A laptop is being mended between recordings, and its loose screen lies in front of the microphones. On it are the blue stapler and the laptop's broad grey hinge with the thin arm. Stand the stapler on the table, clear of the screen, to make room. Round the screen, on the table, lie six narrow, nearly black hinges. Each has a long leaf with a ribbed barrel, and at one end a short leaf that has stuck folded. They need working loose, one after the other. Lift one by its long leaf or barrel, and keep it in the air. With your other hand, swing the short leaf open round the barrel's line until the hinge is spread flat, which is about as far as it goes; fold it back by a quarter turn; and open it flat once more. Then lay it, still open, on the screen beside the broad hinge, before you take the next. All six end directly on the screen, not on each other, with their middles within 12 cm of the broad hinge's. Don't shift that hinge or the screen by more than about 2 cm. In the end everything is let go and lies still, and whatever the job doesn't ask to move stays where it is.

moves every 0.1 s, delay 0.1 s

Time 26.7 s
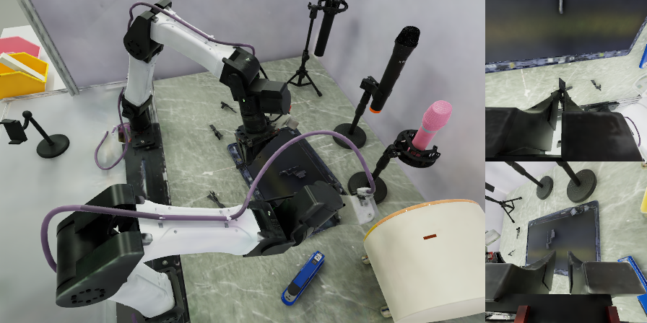C552 R542644345561538570530570435023 L510656374525594476554466423009

R463468556552488517500 L582459504472453492492
R466483544537488516500 L566465508477464493492
R471494534525490513500 L554470509482473493492
R481496524515493507500 L538479507488483494492
R486497517509495503500 L527484504492490495492
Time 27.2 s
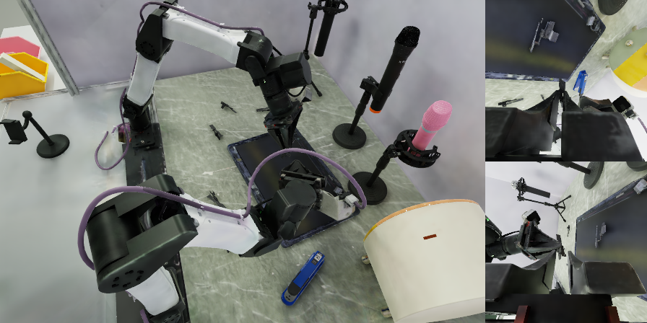C552 R532642362548517586516595473023 L531646377543585470577448462009

R491496510506496500500 L520488501494494495492
R493497505504497499500 L517491500496496496492
R493497503503498499500 L515492501497497496492
R493497503502498498500 L514492501497498496492
R493497503502498498500 L513492501498498496492
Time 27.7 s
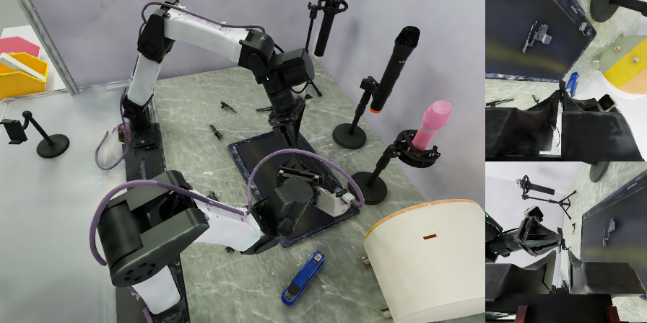C552 R532641363547515587514596476023 L533645377544584469578447466009

R494497503502498498500 L513492502498498496492
R494498502502498498500 L512493502498498496492
R495500500 L509495502499499497492
R496502500 L504498500
R498502500 L502499499
